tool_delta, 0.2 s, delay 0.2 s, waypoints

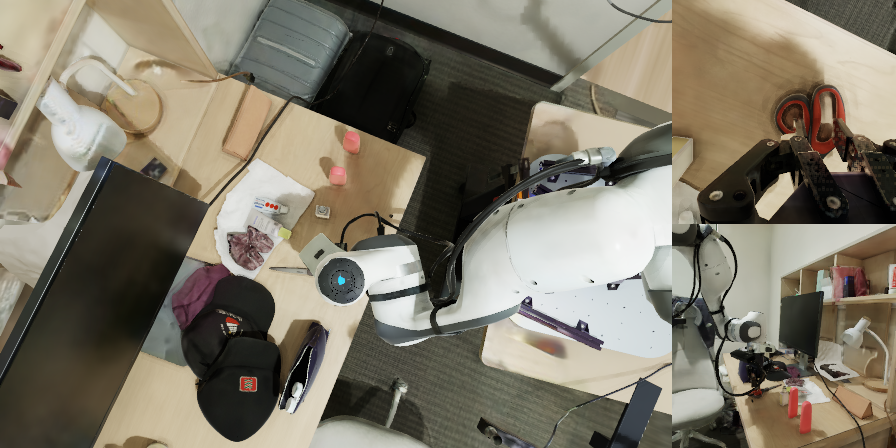R 10 959 -33, 1 100 0, 0 0 -100, 30. Camera 1006, 0 100 8, 100 0 0

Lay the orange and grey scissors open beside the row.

R500500520499500503495
